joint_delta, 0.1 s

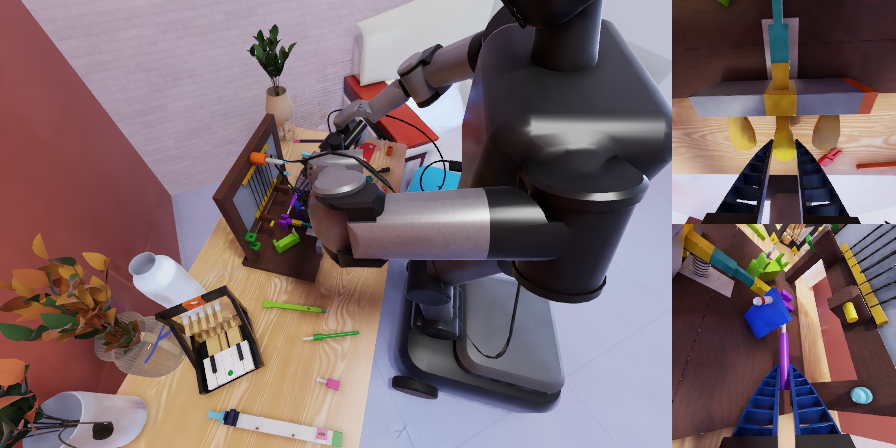R joints -44 -43 65 -48 11 -33 -84, 500 -133 55, 49 73 -48, 71 -1 70, 11. L joints -82 22 -93 -80 84 67 16, 303 -9 60, -9 0 -100, -3 -100 0, 28. Camera 220 458 796, 13 -55 -83, -97 -22 -1

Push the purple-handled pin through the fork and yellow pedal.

R500500500500500500500489 L500497502510505501507472
